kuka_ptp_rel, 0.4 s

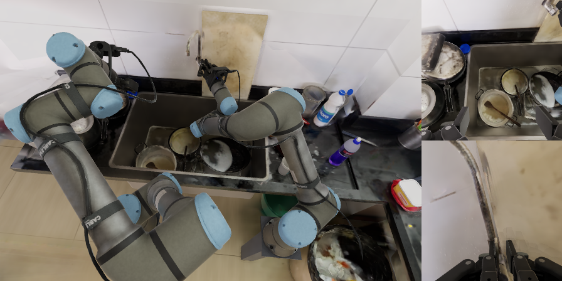R joints -48 -139 -90 52 76 12, 751 99 272, 89 45 9, 46 -86 -22, 17. L joints -47 -53 -109 -86 72 40, 373 357 427, 49 0 -87, -1 -100 -1, 88. Camera -169 3 1008, 53 3 -85, 9 -100 2

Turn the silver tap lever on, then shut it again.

R: PTP_REL {A1 -1.08, A2 -0.87, A3 0.32, A4 1.03, A5 1.48, A6 14.77}
R: GRIP(17.6)
